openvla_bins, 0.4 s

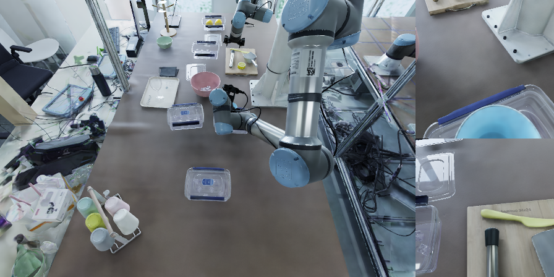R 187 -678 1569, 0 9 100, 99 16 -2, 88. L 124 -157 1205, 26 6 96, 90 35 -27, 71. Camera 1015, 0 -59 -81

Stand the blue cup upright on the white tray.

128 128 128 128 128 128 255 128 118 115 128 128 128 89
